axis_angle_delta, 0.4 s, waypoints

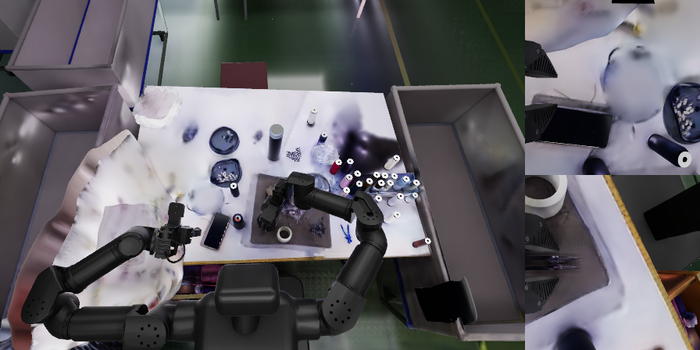R 339 -70 256, -36 20 -91, 50 87 -1, 31. L 307 229 380, 30 -5 -95, -18 -98 0, 31. Camera 64 -36 1487, 39 -2 -92, -4 -100 1

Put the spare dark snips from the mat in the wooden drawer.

right position: -0.1 0.0 -1.1; rotation: 0.20 0.94 -0.27 0.1; gripper: 3.0
left position: 0.0 0.0 0.0; rotation: -0.13 0.65 -0.75 0.1
